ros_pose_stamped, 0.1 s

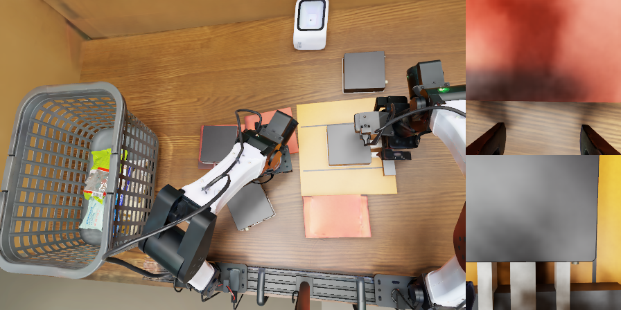R 369 -178 52, 6 33 -94, 100 3 7, 100. L 298 88 18, 7 1 -100, 17 -99 0, 50. Camera 145 -11 858, 21 24 -95, 4 -97 -24
right_pose: {position: {x: 0.3692, y: -0.1782, z: 0.0520}, orientation: {x: -0.680, y: -0.713, z: -0.140, w: 0.095}}
right_gripper: {position: 0.0997}
left_pose: {position: {x: 0.2982, y: 0.0875, z: 0.0183}, orientation: {x: -0.996, y: -0.086, z: -0.033, w: 0.002}}
left_gripper: {position: 0.0497}

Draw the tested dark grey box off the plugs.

right_pose: {position: {x: 0.3550, y: -0.1779, z: 0.0321}, orientation: {x: -0.685, y: -0.710, z: -0.114, w: 0.117}}
right_gripper: {position: 0.0999}
left_pose: {position: {x: 0.3011, y: 0.0877, z: 0.0135}, orientation: {x: -0.996, y: -0.082, z: -0.034, w: 0.003}}
